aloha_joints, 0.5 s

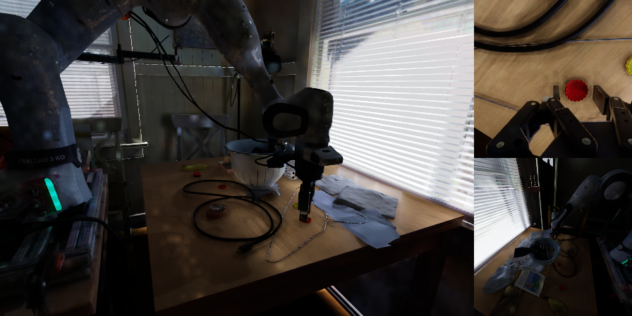R joints 0 49 -17 -102 23 148 19, 607 -177 23, -1 0 -100, 76 65 -1, 49. Camera 154 -671 373, 41 87 -28, 90 -43 1
[0.006, 0.860, -0.294, -1.788, 0.408, 2.581, 0.339, 0.55]

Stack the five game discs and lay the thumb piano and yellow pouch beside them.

[0.002, 0.889, -0.285, -1.771, 0.420, 2.607, 0.334, 0.55]
